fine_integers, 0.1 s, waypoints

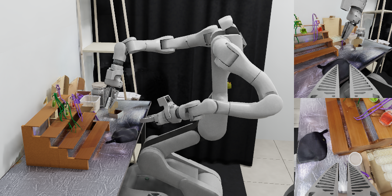R 359 41 129, 18 37 -91, 98 -14 13, 24. L 116 193 123, 78 -47 -40, -52 -86 0, 29. Base. Camera -170 1778 831, 16 -93 -34, -99 -17 0
35901,4148,12886,-21874,-19444,-5771,2435,11620,19279,12349,23235,-6507,15130,2924,0,0,0

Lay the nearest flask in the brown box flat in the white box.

35919,4146,12897,-21877,-19446,-5780,2433,11631,19261,12360,23236,-6517,15172,3032,959,0,-9
